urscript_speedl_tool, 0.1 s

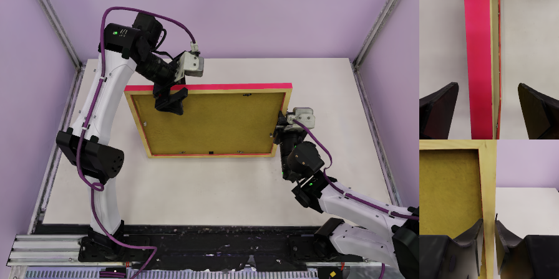R 199 718 495, 1 -10 100, 100 -1 -1, 14. L -82 666 518, 67 74 1, -3 4 -100, 80. Camera 968, -1 86 50, 100 1 0

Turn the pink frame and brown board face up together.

speedl(in_tool([0.000, 0.000, 0.000, 0.00, 0.00, 0.00]), a=5) # right
rq_move(255) # right
speedl(in_tool([-0.008, -0.002, 0.006, -0.04, -0.01, -0.04]), a=5) # left
rq_move(20) # left
